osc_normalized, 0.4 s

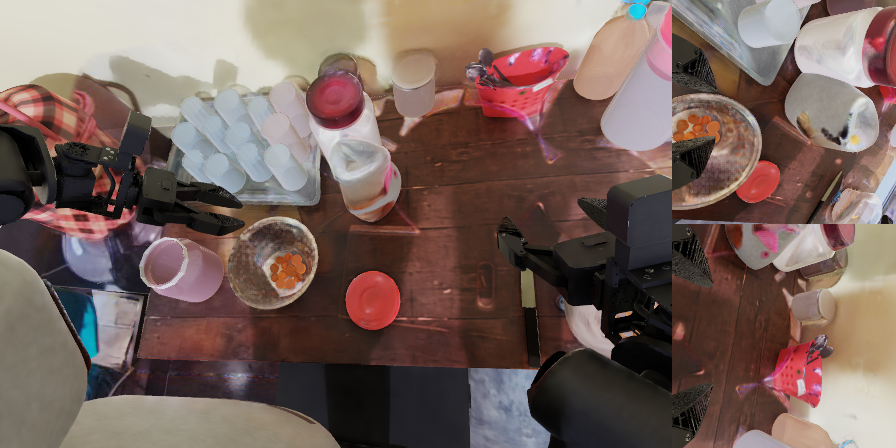R 370 -341 182, 76 21 -61, 26 -97 -1, 92. L 376 144 150, 7 -66 -75, -85 -42 30, 44. Camera 149 -202 716, 33 26 -91, 9 -97 -24

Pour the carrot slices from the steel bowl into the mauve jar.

[0.000, 0.000, 0.000, 0.000, 0.000, 0.000, -1.00, 0.016, -0.013, -0.036, 0.000, 0.000, 0.000, 0.02]
